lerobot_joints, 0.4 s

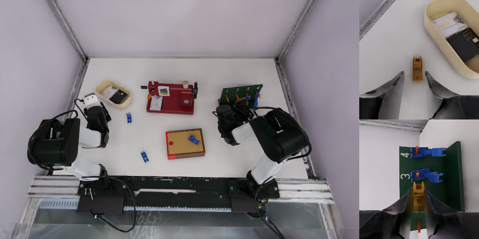R joints 26 98 25 38 71 111, 358 -298 102, 66 -73 -16, -26 -2 -97, 14. L joints 3 90 15 52 -23 -9, 334 386 54, 82 44 -35, 47 -88 -1, 31. Camera -147 -22 874, 48 2 -88, 2 -100 -1
{"right_j1.pos": 25.8, "right_j2.pos": 97.7, "right_j3.pos": 25.2, "right_j4.pos": 37.8, "right_j5.pos": 71.3, "right_j6.pos": 111.0, "right_grip.pos": 17, "left_j1.pos": 3.1, "left_j2.pos": 89.8, "left_j3.pos": 14.6, "left_j4.pos": 52.4, "left_j5.pos": -22.9, "left_j6.pos": -8.6, "left_grip.pos": 38}

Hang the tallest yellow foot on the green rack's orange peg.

{"right_j1.pos": 25.5, "right_j2.pos": 98.6, "right_j3.pos": 25.7, "right_j4.pos": 39.8, "right_j5.pos": 70.5, "right_j6.pos": 110.4, "right_grip.pos": 0, "left_j1.pos": 3.1, "left_j2.pos": 89.8, "left_j3.pos": 14.6, "left_j4.pos": 52.4, "left_j5.pos": -22.9, "left_j6.pos": -8.6, "left_grip.pos": 38}
